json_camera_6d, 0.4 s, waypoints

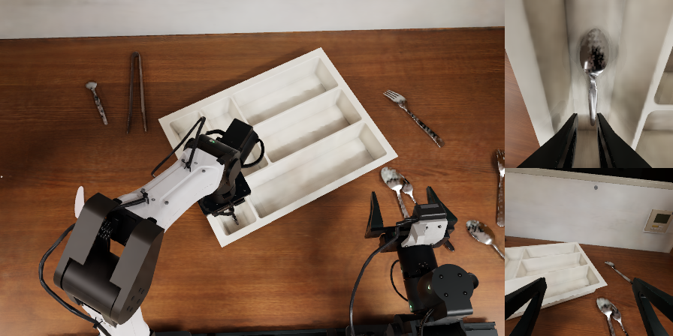R 263 50 732, -7 -90 44, 99 -11 -6, 94. L -59 74 885, 0 37 93, 89 -43 17, 22. Camera 894, 0 -37 -93
{"right": {"position": [0.263, 0.050, 0.732], "rotation": [-0.105, -0.433, -0.895, 0.992, -0.107, -0.065], "gripper": 0.094}, "left": {"position": [-0.059, 0.074, 0.885], "rotation": [-0.464, -0.822, 0.330, 0.886, -0.432, 0.169], "gripper": 0.022}}

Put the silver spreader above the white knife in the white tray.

{"right": {"position": [0.263, 0.050, 0.732], "rotation": [-0.105, -0.432, -0.896, 0.992, -0.107, -0.065], "gripper": 0.094}, "left": {"position": [-0.083, 0.022, 0.835], "rotation": [-0.461, -0.848, 0.262, 0.887, -0.446, 0.116], "gripper": 0.022}}
